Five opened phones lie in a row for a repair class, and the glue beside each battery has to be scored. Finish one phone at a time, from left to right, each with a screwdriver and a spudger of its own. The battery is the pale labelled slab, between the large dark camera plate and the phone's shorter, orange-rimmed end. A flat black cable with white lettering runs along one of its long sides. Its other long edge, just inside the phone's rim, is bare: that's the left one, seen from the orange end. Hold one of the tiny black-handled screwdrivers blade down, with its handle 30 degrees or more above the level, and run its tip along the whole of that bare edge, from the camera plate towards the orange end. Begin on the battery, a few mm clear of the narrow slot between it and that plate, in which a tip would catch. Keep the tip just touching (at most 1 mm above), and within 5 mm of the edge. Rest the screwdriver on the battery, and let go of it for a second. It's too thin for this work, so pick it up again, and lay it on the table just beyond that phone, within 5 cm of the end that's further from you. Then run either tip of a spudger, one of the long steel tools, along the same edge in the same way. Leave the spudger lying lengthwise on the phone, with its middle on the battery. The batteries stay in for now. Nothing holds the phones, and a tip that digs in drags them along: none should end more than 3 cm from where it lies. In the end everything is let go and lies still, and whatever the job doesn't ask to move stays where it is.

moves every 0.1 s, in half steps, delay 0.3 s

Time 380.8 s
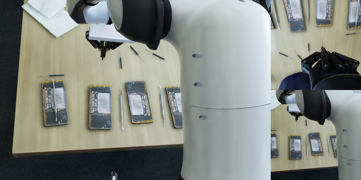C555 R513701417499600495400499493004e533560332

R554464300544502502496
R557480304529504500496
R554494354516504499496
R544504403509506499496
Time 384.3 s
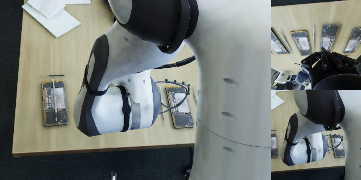C555 R521701378497595531400499493004e531545320

hold
hold
R500502500
hold
hold
hold
hold
R500502500
hold
R501502502
hold
R499502503
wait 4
R500502500
hold
hold
R501502502
hold
hold
R498502501
hold
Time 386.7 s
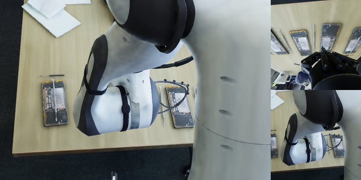C555 R521702379497595531400499493004e531545321

hold
R500500500
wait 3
R500500500
R499500503
hold
R501500504
R501500504
hold
R499500503
R499500503
hold
R499500503
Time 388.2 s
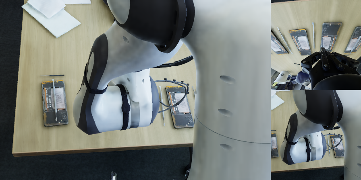C555 R521702380497595532400499493004e531546321

R501500504
hold
hold
R499500503
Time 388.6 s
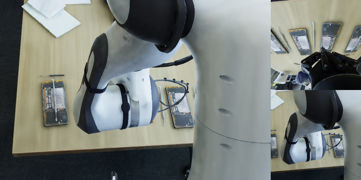C555 R521702380497595532400499493004e531546321

R499500503
R501500504
R501500504
R501500504
